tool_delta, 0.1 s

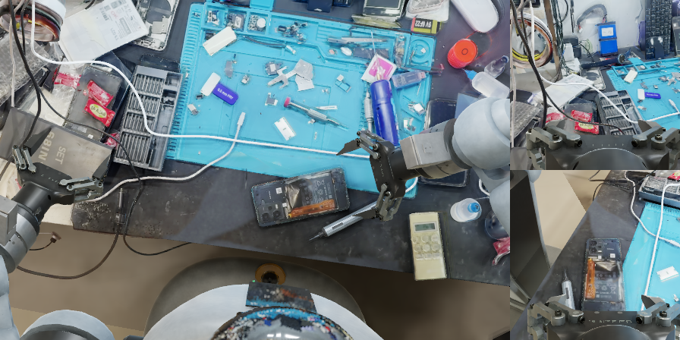R 151 1137 152, -57 81 -14, -23 0 97, 103. L -276 1060 213, 32 58 75, 92 1 -40, 103. Camera 1203, 0 99 16, 100 0 0

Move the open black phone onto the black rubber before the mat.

R523501525498500500493
